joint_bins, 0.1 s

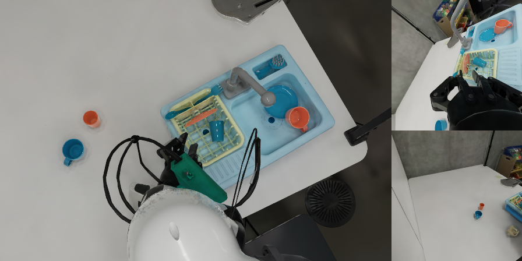R joints -11 20 7 -152 -139 128 35, 469 -122 176, 64 -54 -54, -75 -32 -58, 36. Camera 284 -49 1097, 22 -11 -97, -45 -89 0

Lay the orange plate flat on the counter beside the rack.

128 133 126 135 129 130 125 104
